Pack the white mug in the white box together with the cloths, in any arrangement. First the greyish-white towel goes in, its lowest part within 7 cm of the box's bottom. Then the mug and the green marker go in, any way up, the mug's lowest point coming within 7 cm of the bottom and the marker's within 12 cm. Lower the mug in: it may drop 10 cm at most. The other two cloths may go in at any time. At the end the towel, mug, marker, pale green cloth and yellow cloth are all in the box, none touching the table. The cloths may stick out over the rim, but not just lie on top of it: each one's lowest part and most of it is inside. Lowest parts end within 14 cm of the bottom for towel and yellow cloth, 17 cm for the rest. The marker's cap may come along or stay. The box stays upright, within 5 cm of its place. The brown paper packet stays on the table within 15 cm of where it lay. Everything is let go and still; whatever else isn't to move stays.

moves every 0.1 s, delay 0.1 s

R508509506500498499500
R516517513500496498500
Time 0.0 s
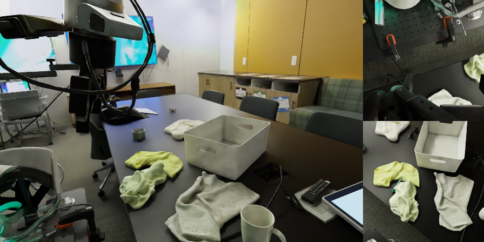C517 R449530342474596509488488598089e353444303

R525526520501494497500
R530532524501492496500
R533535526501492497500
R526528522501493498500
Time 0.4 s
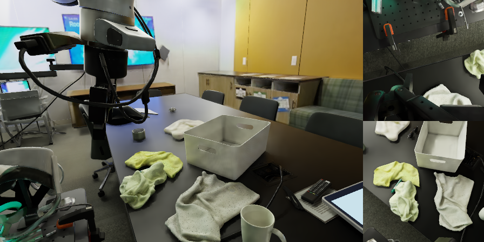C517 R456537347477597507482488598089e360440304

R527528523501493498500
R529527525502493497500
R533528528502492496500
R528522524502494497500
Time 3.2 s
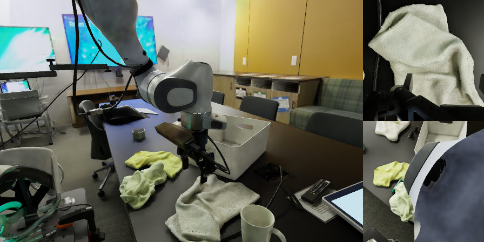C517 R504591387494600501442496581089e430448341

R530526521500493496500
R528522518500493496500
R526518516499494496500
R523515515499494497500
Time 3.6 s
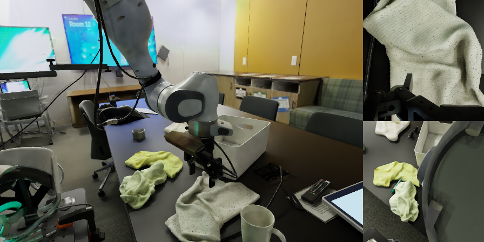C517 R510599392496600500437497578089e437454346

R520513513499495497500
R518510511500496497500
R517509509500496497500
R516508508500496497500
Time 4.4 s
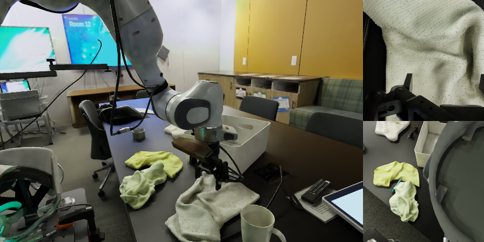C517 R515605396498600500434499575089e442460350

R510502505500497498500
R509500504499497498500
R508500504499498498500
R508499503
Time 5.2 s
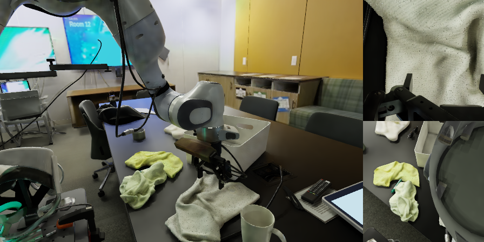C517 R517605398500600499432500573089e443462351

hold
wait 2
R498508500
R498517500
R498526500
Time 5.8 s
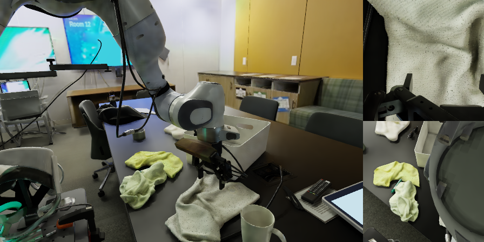C517 R517606398500600499432501573089e444463351

R500532501501500500500
R501533502
R502531502
R503525503
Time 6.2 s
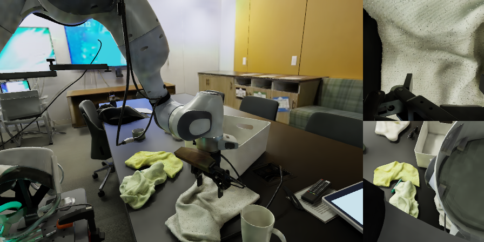C517 R516614397499600499432500573089e446467353

R503520503
R503512503
R503506503
R503501502501500499460
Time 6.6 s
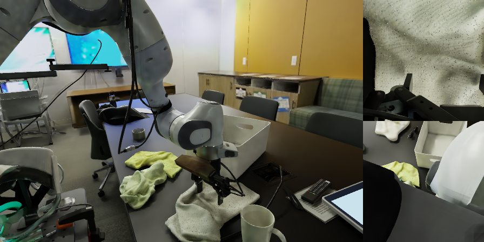C517 R517621397499600499432500573089e448471355

R502499502501500499460
R501499502501500499460
R501500501501500500460
R500500501501500500460
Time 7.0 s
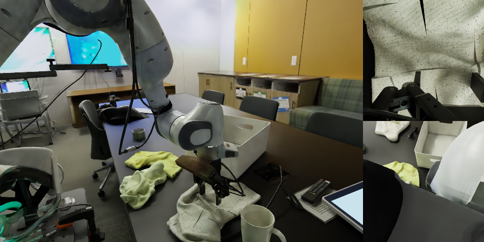C517 R517620398500600499432501573060e449471355

R500500500501501500460
R500500500501501500460
R499500500501500500460
R499500500501500500468
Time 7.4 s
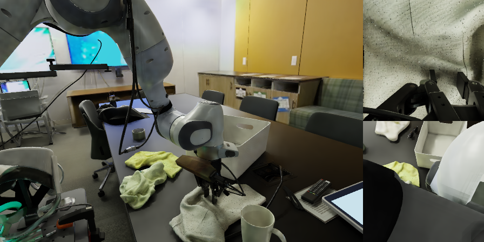C517 R517620398500600499432501573030e449471355

R498500500501500500473
R498500499501500501473
R498500499500500501475
R498500499500500500479
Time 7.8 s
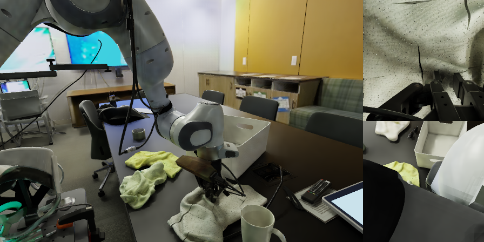C517 R518621398500600500432500573020e449472354

R498500499500500500481
R498500500500500500482
R498499500500500500482
hold
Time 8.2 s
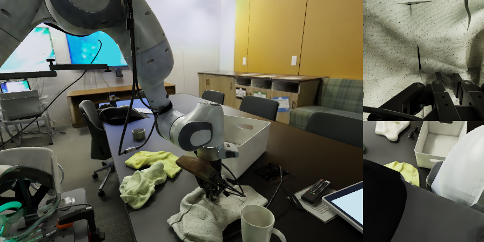C517 R517621398500600500432500573019e449471354

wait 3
R499487500
R499475500
R499453500
R498435499
R495422497
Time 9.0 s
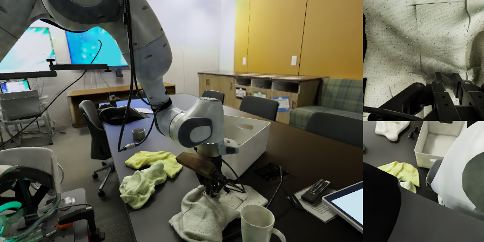C517 R519616399502600501432500573018e447468353

R493416496
R491416495
R490418495
R491420495
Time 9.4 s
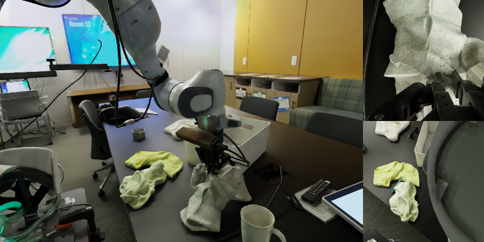C517 R519590399502600501432500573018e437455347

R492422496
R494423500
R495423504500501501490
R499424511
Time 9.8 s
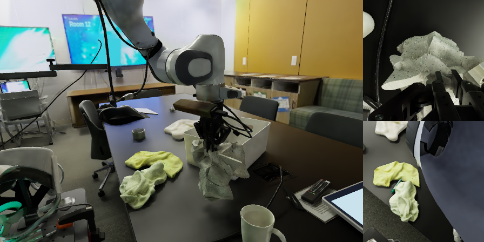C517 R518569399502600501432500573018e428447342

R503424517501503500490
R506426524502504500490
R508428530502504499490
R509430533503504499490
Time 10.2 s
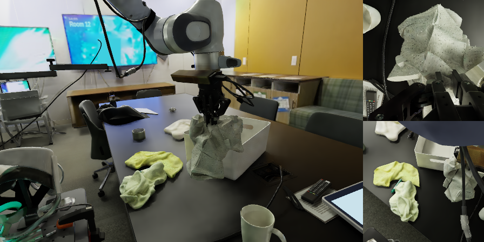C517 R520547404504600503432501574018e422443339

R510431535503505499490
R507450526502504500490
R504470517501503501490
R502487508500503502490
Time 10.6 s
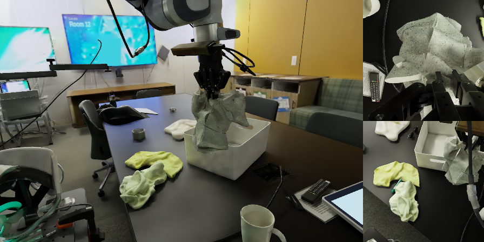C517 R522531412507600506434500575018e420442338

R501495504500503503490
R501496503500502503490
R501496504500502503490
R502497504
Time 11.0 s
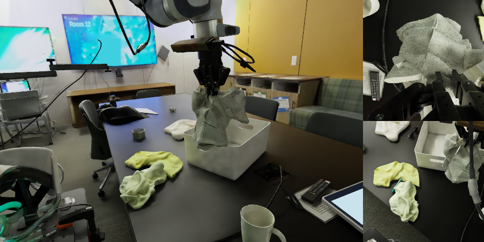C517 R521531412507600506434500575018e420442339

R503498504
R503500503
R502500501
hold
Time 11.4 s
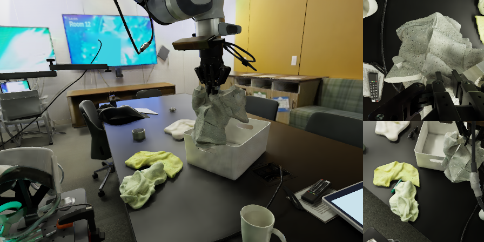C517 R522530413505600506435499576018e422443339

hold
hold
hold
hold
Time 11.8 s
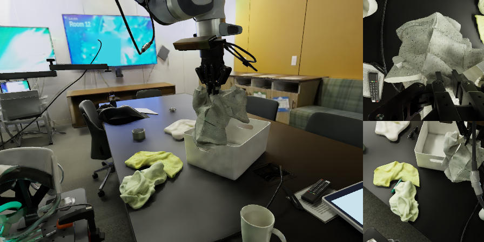C517 R522530413505600506435499576018e422443340

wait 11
R498501499
R499501499
R499501499
R502501512501501498490
R506500525503502497490
R510499539504503496490
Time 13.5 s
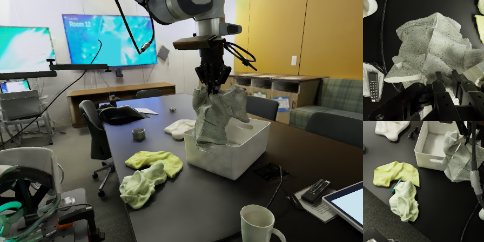C517 R521530414505600506435499576018e422443340

R516499550506504494490
R521500557506505494490
R522502547505505495490
R524503548505505495490
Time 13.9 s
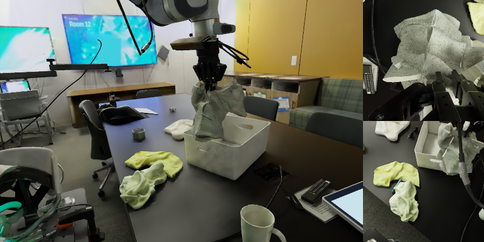C517 R522528426509599511438497578018e423445343

R527503549506505495490
R528502554506505494490
R525502546505504495490
R525502548505504494490
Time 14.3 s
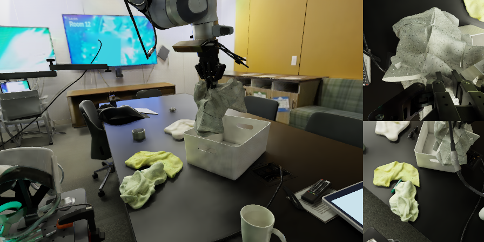C517 R524528436512598515440495580018e426448347

R527502550506504494490
R528501555506505493490
R526502546505504494490
R526503547505504494490
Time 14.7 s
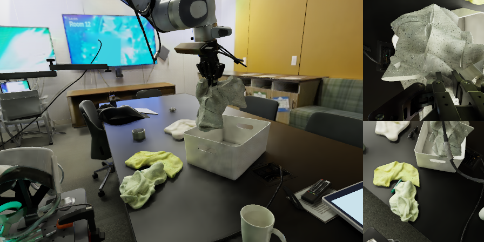C517 R527527450516597520443492582018e429453353

R528504549505505493490
R529503553505505493490
R526504545504504494490
R527511545505504494490
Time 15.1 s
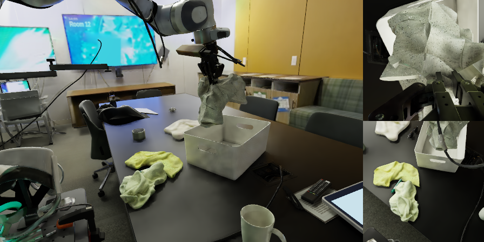C517 R530527462520595524445490583017e433459359

R529519545505505493490
R530524547505505493490
R527522538504504494490
R525530531503503494490
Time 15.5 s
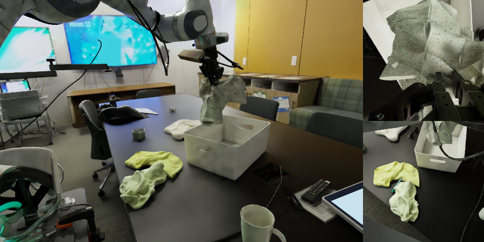C517 R532531471522594527447488584017e435465364

R524537523502503495490
R523545519502503495490
R521537515501502495490
R519540513501502496490
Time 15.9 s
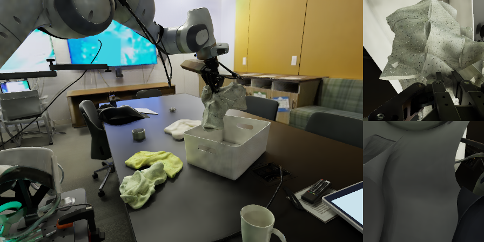C517 R535542477524593529448487585017e438473369

R518542511501502496490
R517546510501502496490
R516539509500502496490
R516541509500501496490
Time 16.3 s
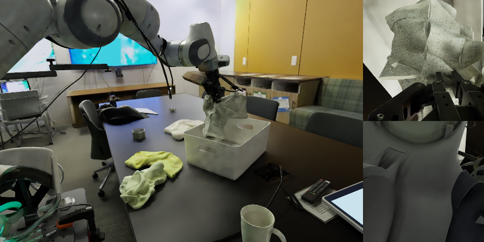C517 R536552478524593529449487585017e440478371

R516543509500501496490
R516547510501501496490
R516540509501501496490
R516542509501501496490
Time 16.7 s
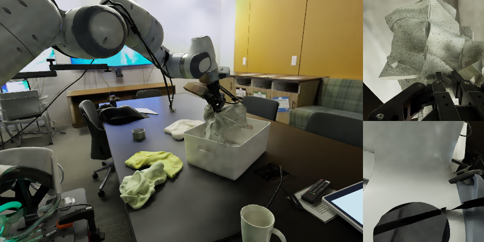C517 R537566479524593529449487585017e442485373

R516541509501501496490
R516539509501501496490
R515537509501501496490
R515530508501501495490
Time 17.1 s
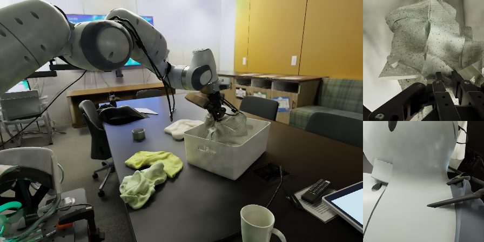C517 R538576480524593529449487585017e444491375

R514525508501501495490
R514521507501501496490
R513518506501501496490
R513516505501501496490
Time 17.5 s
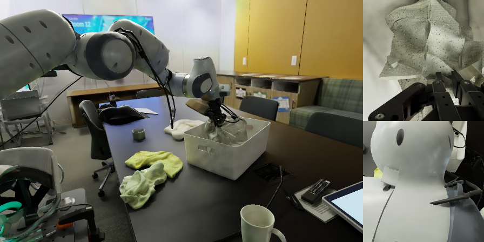C517 R539581481524593529449487585017e444496376

R512516505501501496490
R512516505500501496490
R512516505500501496490
R512515504500501496490
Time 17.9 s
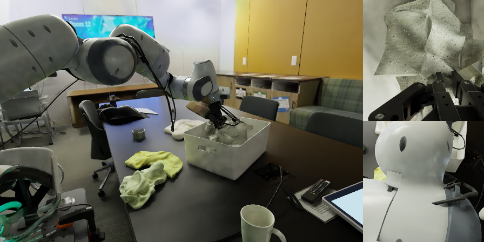C517 R539585482525593529449487585017e445499376

R511512504500501496540
R510510503500501497540
R510507502501501497540
R510507502500501497540
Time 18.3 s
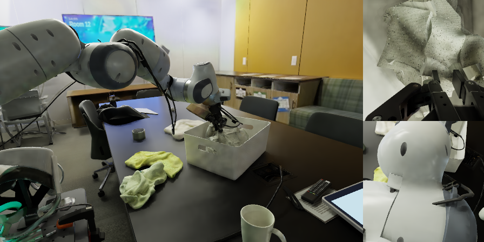C517 R539586482525592529449487585030e445501377

R509507501500501497531
R509507501500501497523
R508507501500501498514
R507505501501501498506
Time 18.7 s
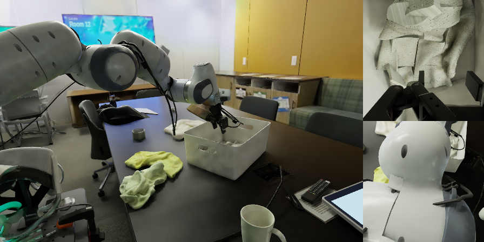C517 R541587482526592528449488585066e445503377

R505502501
R503500501
R501498500
R500498499
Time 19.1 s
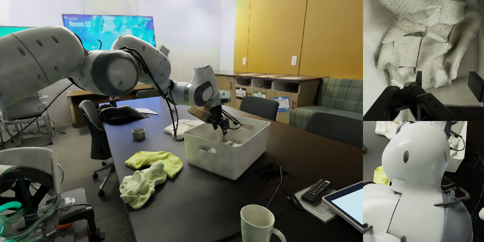C517 R542588483528591529449488585065e445505377

R500498499
hold
R498499499
R498499499
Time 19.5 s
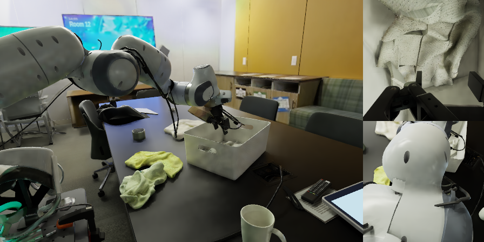C517 R542588483528591529449488585065e445505377

R498500500
R497500499
R497500499
R497500499
R497500499
R498500499
R498500499
R499499499
R499499499
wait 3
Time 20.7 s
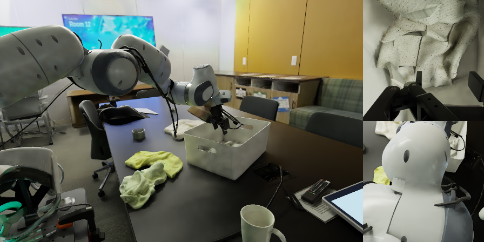C517 R542588483528591529449488585065e445505377

hold
hold
hold
R498488498
R496476496
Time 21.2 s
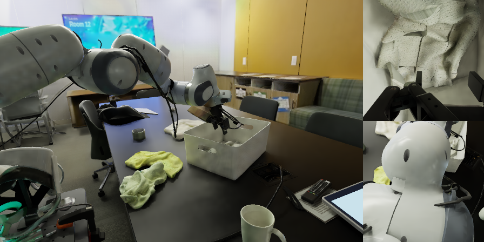C517 R542588483528592529449488585065e445503377

R493454491
R489438486
R487435470498502503500
R485440454496504505500
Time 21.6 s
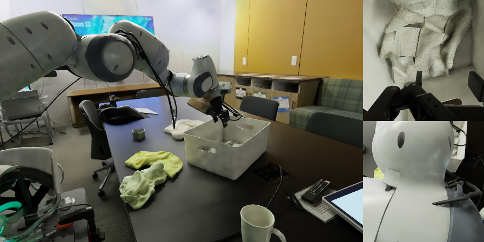C517 R542573481529591531449488585065e444492374

R485462442495506507493
R485481437495507508493
R486496438495508509493
R487503455496506508500
